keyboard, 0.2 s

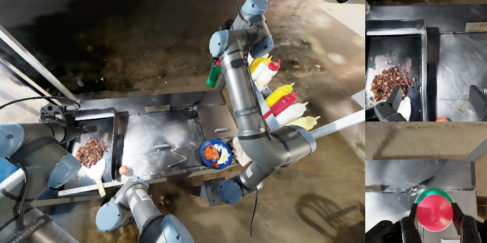R 249 461 653, -6 95 31, 99 1 17, 46. L -408 562 243, -9 87 49, 99 1 15, 88. Camera 982, 7 88 47, 100 -8 0

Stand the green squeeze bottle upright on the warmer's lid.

R> a100 f46 w2 q3 x40
